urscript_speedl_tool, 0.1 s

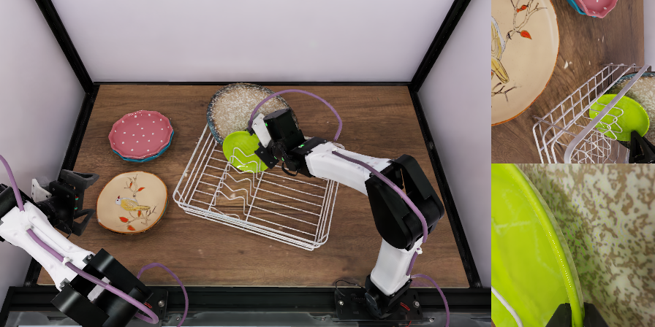R 49 811 586, -30 69 65, 71 -30 64, 4. L -357 727 380, 35 63 70, 26 -78 57, 87. Camera 935, -1 84 54, 100 1 0

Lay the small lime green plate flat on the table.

speedl(in_tool([0.035, 0.042, -0.023, 0.07, -0.08, 0.00]), a=5) # right
rq_move(255) # right
speedl(in_tool([0.000, 0.000, 0.000, 0.00, 0.00, 0.00]), a=5) # left
rq_move(0) # left
